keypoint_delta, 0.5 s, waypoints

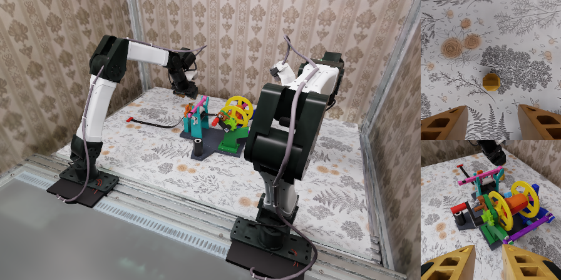R 163 327 658, -57 45 69, 77 0 64, 22. L -102 492 1041, 19 85 49, 92 2 -40, 44. Camera 598, 0 58 82, 100 0 0

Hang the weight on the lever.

R500500500497500497503500503 L497514504508502489501505495
